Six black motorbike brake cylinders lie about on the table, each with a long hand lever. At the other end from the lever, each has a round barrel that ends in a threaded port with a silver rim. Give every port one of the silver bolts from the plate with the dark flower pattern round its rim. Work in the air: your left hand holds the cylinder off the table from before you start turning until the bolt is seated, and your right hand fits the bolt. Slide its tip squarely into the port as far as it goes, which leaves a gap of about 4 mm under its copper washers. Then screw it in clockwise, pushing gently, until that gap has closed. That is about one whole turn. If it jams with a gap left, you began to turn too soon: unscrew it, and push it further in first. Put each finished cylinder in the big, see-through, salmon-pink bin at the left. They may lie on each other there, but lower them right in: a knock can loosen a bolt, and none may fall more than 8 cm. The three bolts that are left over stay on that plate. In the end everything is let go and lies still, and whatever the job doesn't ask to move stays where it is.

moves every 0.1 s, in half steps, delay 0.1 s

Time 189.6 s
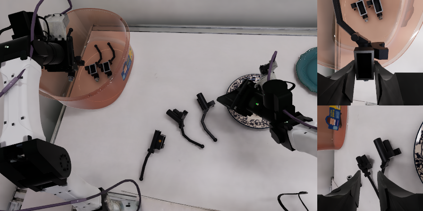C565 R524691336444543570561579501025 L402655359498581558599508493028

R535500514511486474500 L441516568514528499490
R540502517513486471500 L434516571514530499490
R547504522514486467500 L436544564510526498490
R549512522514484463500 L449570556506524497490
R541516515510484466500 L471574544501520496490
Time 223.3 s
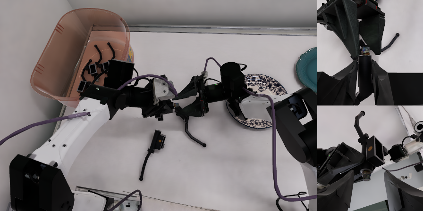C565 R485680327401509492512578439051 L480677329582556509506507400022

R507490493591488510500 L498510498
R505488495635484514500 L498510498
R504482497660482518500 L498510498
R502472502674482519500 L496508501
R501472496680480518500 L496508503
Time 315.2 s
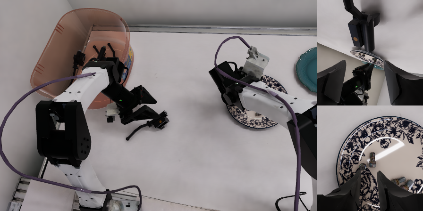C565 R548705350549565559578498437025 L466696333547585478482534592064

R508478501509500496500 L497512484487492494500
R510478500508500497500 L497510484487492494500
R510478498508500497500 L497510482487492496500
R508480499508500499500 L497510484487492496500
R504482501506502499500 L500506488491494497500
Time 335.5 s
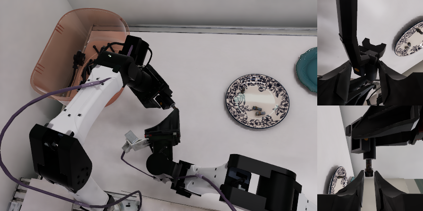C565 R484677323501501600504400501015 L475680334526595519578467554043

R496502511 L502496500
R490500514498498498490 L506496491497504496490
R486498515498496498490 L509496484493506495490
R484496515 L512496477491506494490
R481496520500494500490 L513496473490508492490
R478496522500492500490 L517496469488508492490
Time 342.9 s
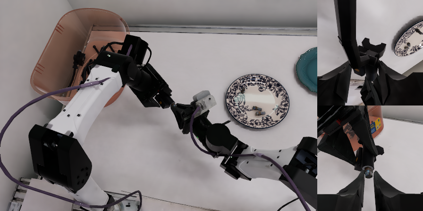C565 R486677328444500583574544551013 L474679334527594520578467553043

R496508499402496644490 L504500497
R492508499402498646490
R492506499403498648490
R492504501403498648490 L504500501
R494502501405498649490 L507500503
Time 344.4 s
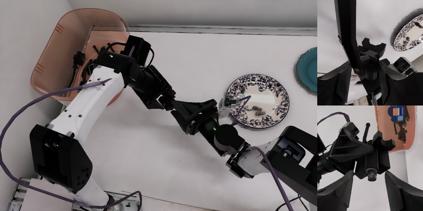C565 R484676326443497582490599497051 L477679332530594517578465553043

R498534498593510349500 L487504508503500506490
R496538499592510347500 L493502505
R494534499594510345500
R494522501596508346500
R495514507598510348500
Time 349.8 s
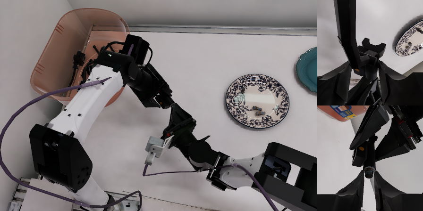C565 R484676327446498584549418530014 L475680334526595520579467552043

R503504504400492644490 L503500495
R504506501400490644490 L503500495
R506508499400490644490 L505500495
R505510495400488644490 L507500493
R505512493400488644490 L507500493
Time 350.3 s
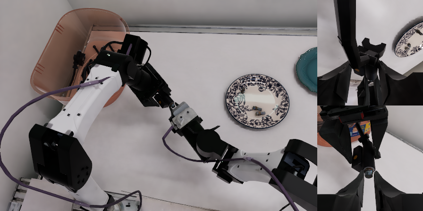C565 R484677329447497585585505553014 L474679335526594521579467552043

R503512491400486644490 L506500491
R502512489400486644490 L506500491
R500512488400486644490 L508500490
R498510490401486648490 L509500492
R496508489401486650490 L509500494
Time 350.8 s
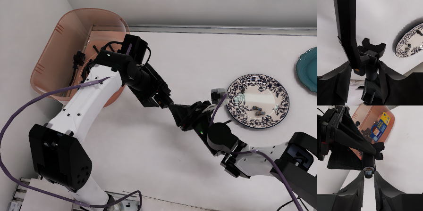C565 R484679329448499585543586528014 L473680334525595520578468553043

R496506489401486650490 L509500494
R496504487402486652490 L511498494
R500500490425486613490 L513498494499502494490
R500498490451488576490 L513498494499502494490
R500496490473490541490 L513498494499502494490
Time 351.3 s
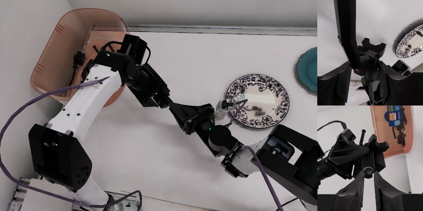C565 R483680329447500585472594483014 L473680335525595520578468554043

R500494490486492523490 L511498494499504494490
R498494490492492514490 L511498494499504494490
R498494488496492511490 L511498494499504496490
R498494488497492509490 L511500494
R498494490499494506490 L511500494
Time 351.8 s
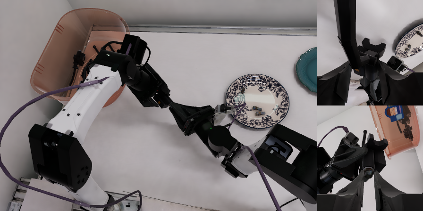C565 R483680328447500585465591478014 L473680335525595520578468554043

R498494490499494506490 L511500494
R498494490499494504516 L511500494
R498494488499492504516 L511500494
R498494488499492504515 L509500494
R496496489500492502500 L499502496
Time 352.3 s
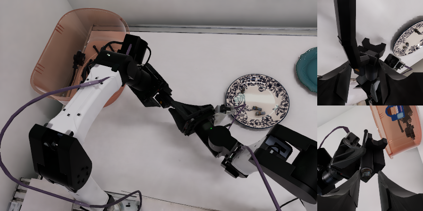C565 R483679328447499585462589477029 L476679333530594518577465554043

R496502491502494498500 L487506506505500507490
R498502490502494498500 L485506507503500506490
R498502490502494498500 L487506504503500506490
R517504472504496489500 L470494528507494505490
R539506456505498481500 L452482551509486504490
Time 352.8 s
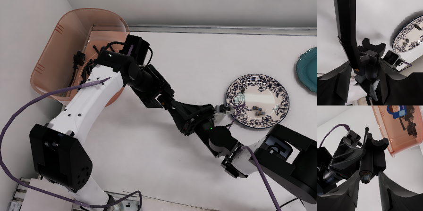C565 R483679327445499583462589476029 L476679332530594517577466554043

R554506448508502474500 L445472567513480502490
R560500459506504468500 L435454589518472501490
R559490475508506468500 L432444596520466500490
R558492485506508466500 L439444588518466501490
R564502495505510460500 L438446584516464501490
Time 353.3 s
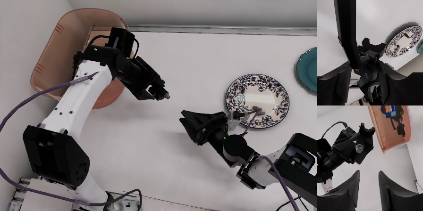C565 R492678318444504583475595479030 L469672342530592526569460560043

R569516500500512455500 L436446585516460501490
R570524504498512454500 L436450583514460501490
R574528503497512452500 L430448586516458501490
R575532501497512450500 L427446588516456501490
R573538501495510450500 L426450585517458503490
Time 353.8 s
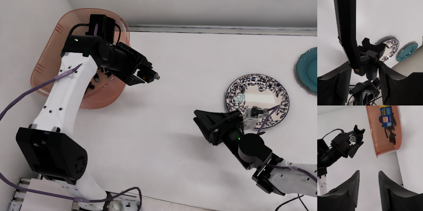C565 R504675317450512586493598483030 L462664353529589536555454569043

R577538498495512448500 L421456590519454503490
R581540498494512444500 L417464594519452503490
R572542495493510450500 L424472585517456505490
R579544496492512447500 L420476596521452504490
R584548495490512445500 L415478605525450504490
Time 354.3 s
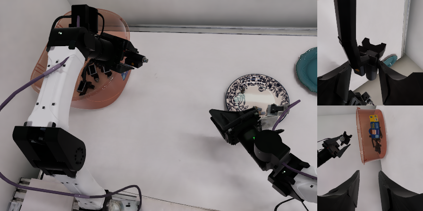C565 R514674317457519588512598484030 L454660361524587544540450577043

R576548494491510449500 L422476597527456503490
R582544493491512449500 L414476609529452505490
R586546491490512445500 L411472614531450504490
R576546492491512451500 L419470604529454505490
R584538493493514448500 L412468609531452504490
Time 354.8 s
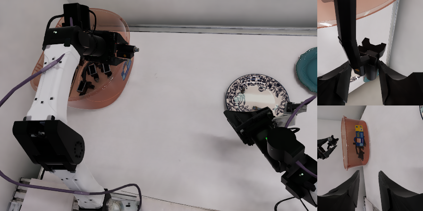C565 R527676316467530590536592482030 L445661373516584552520446581043

R588536494492514447500 L407466612533448504490
R583534497493516450500 L413462603532452506490
R589526498495516450500 L408462608534450506490
R591522498494516446500 L402460611534448506490
R584518501495516452500 L409458602534452506490
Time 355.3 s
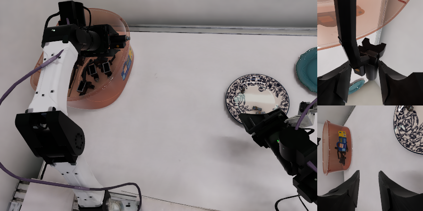C565 R537679314476537590553582480030 L439663383508581558504441581043

R592510502499518449500 L401462605534448506490
R596506501498518445500 L397468604534446506490
R584500503500516455500 L411462591532454506490
R590496502501516451500 L413486583530458507490
R593496499501516447500 L419508571530462509490
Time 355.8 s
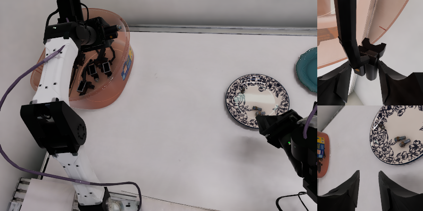C565 R551681313491541591571566477030 L430666395497577564486437576043

R579496500500516455500 L428502562528468509490
R579496500500516457500 L436532550522472510490
R575498501498516458500 L440544541520478511490
R585498499498516456500 L442560539521480513490
R569496500499516464500 L446538536519480513490
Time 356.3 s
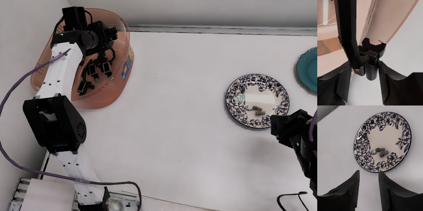C565 R562681313504541591583550474030 L428677398494576565481435574043

R571496497499514464500 L444530541523480512490
R572500495499514462500 L445528545524482512490
R582504493496516458500 L446548540523482512490
R590506490496518454500 L447560534519482513490
R587512488495518452500 L446554536519482513490
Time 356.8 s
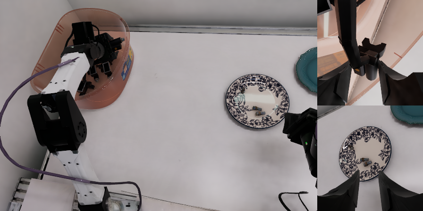C565 R572679313514537592589535472030 L428690398493575566481434573043

R583516487494516454500 L446540538521482513490
R567512490496514464500 L446516538521482513490
R560504493498514468500 L448502538521482513490
R554500496501512471500 L450496536520482511490
R552500495499512474500 L449496534518484511490
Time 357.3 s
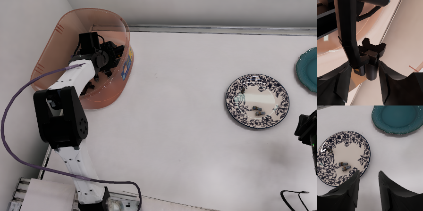C565 R581680312523535591594517469030 L427698399493574567481433571043

R552500495500514478500 L450502529516484511490
R546498496500512480500 L450504527514484512490
R542500494501512482500 L450504525514484512490
R540502495501512482500 L450502525512484512490
R537502493501510482500 L450500525512484512490
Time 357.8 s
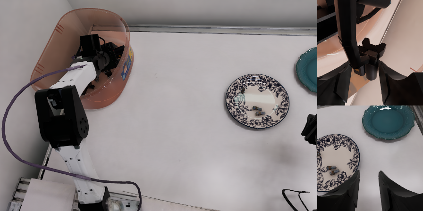C565 R586680311529532590594509467030 L427700400492573568480432571043

R533502494499510486500 L452498525512484512490
R528500495500510490500 L450494525512484512490
R522500496501510492500 L452492525514484512490
R520500496501508494500 L450492525514484512490
R520502496499510494500 L452492525512484512490
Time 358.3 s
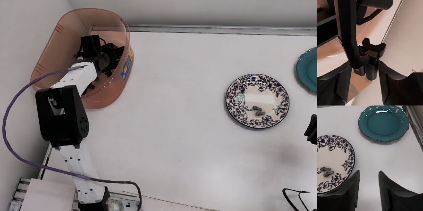C565 R588680311531530590594505466030 L427702400492572568480432570043

R519504494499510496500 L453490523512484510490
R517504495499508496500 L463490519510486508490
R513504496499508496500 L476486514509490506490
R510502498 L490486510507496503490
R504500499 L501492504
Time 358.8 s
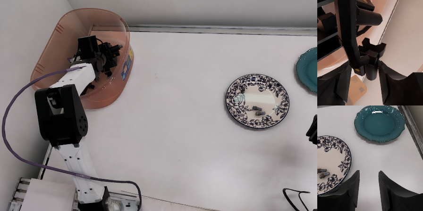C565 R590680310535530589593503463030 L421701403484568571479427565043

L504498501
L506500499
L504500499
L504500499
L504500497
L504500499
L504500497
L504500499
L504500499
L504500499
L504500499
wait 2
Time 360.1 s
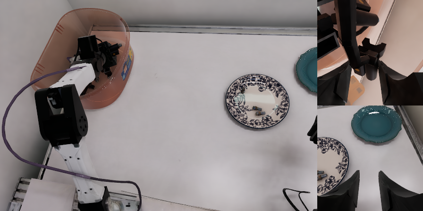C565 R591680310536530588592502461030 L421701403484568572479427565043

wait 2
L504510499
L507518503
L509524503
L507524505
L507522505
L507518507
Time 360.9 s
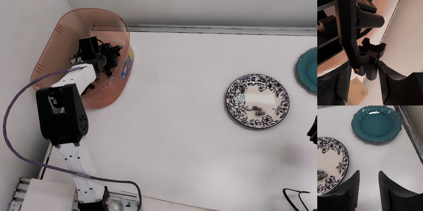C565 R591680310536530588592502462030 L421704403484570570479428567043

L510516508
L510518510
L508520509
L507516507
L505510505
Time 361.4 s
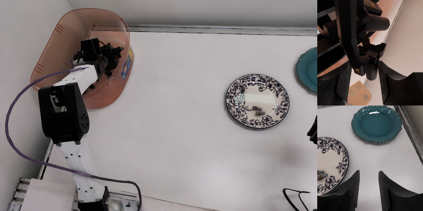C565 R591680310536530588592502462030 L422707403485570570478429567043

L503504506
L503504504
L503504504
L503504504
L500506502
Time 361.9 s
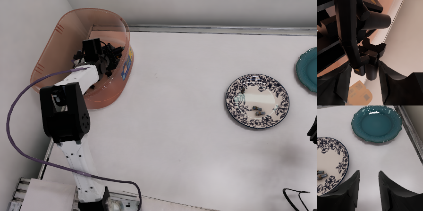C565 R591680310536530588592502462030 L423706404485569571479427565043

L498508500
L498508498
L498504498
hold
hold
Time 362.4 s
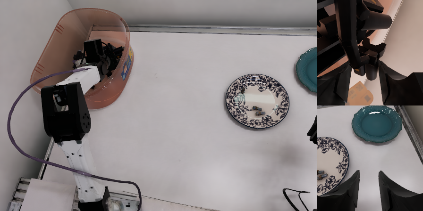C565 R591680310536530589592502462030 L423707404485568572479427565043

hold
L500500498498500500524
L500500498498500500524
L500500498498500500523
L499504496
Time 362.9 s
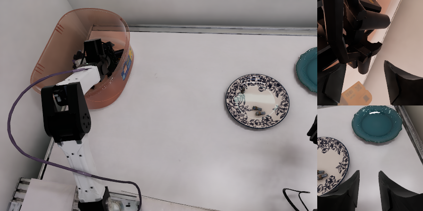C565 R591680310536530589592502462030 L423706405484567573479426563066

L499508492
L499508494
L499508494
L504490475
L509472458
L509446450
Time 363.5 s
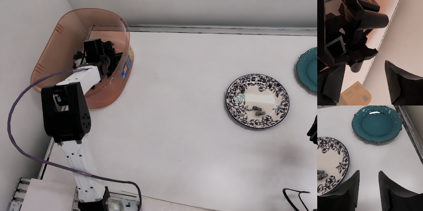C565 R591680310536530589592502462030 L423707404484567572479426564066

L509420450
L502378477
L497354492
L493338507
L489322520
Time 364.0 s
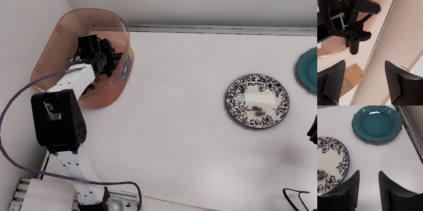C565 R591680310536530589592502462030 L424691399484570570479428566066

L485318517
L481328507500502502500
L479370487496508511514
L477412474491514518514
L478474455485522529510
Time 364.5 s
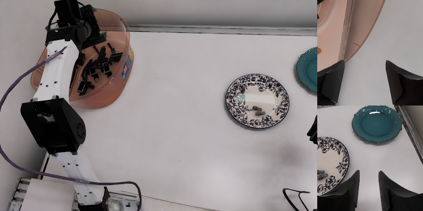C565 R591680310536530589592502462030 L422658404483563576482423561079

L478498445484528537500
L478492443491534542500
L477480439498538545500
L476464443505540548500
L477454451509542549500
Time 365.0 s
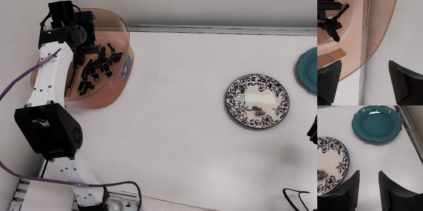C565 R591680310536530589592502462030 L419663393482569570509430571079

L481454461511540547500
L484460468511538541500
L485466474510532535500
L487470486511524525500
L490470490512520520500
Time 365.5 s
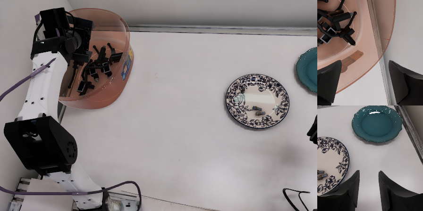C565 R591680310536530589592502462030 L416661386481565574537435567079

L492470491511520518500
L491470485509520519500
L489466486512520520500
L489464486512520520500
L492468489511516514500
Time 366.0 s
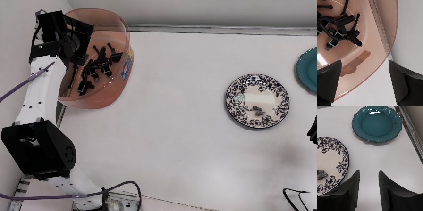C565 R591680310536530589592502462030 L415661383481564575549440563079

L495468497512512510500
L496470501511510506500
L496474501511508504500
L498472500511506502500
L496472501510506500500
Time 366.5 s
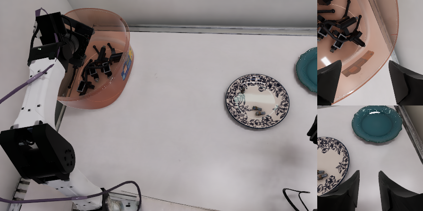C565 R591680310536530589592502462030 L414660382482562576554442561079

L498474502510504500500
L498480502508502501500
L500492502
hold
L502506502
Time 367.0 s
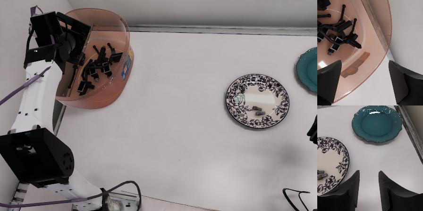C565 R591680310536530589592502462030 L413656382482558579555439557079

L502506500
L502506500
L500506500
L502506500
L502506500
L502506500
L502506500
L502506500
L502506500
L502506502
L502506500
L502506500
L502506500
L502506500
L502504500
L502504500
L500504500
L500504500
L500504500
L502504500
L500504500
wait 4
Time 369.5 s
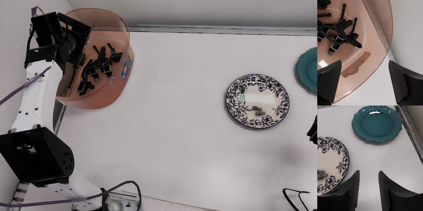C565 R591680310536530589592502462030 L413657382483559579555439557079

done
